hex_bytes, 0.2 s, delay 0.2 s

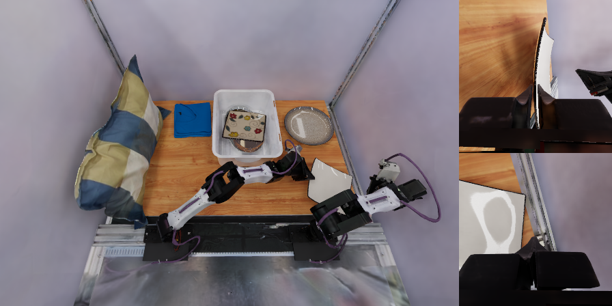R 594 846 323, 26 71 66, 96 -10 -26, 0. L 389 908 414, 88 43 22, 47 -87 -18, 7. Camera 963, 0 86 51, 100 -1 0

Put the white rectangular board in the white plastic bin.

8017FD7FC800800800FFF7F97F97FF80B7FA803FFF
